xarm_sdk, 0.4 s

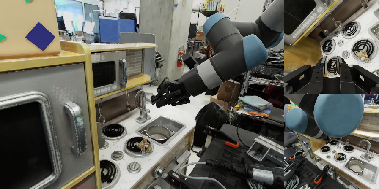R 502 -4 338, 74 26 -62, -25 -76 -61, 22. Camera 229 398 548, 61 -71 -36, -75 -66 4
arm.set_servo_cartesian([502.4, -3.6, 338.0, -135.7, -29.5, -43.7])
arm.set_gripper_position(222)

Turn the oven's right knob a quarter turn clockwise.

arm.set_servo_cartesian([473.0, 8.1, 211.8, -167.0, -19.1, -19.0])
arm.set_gripper_position(221)
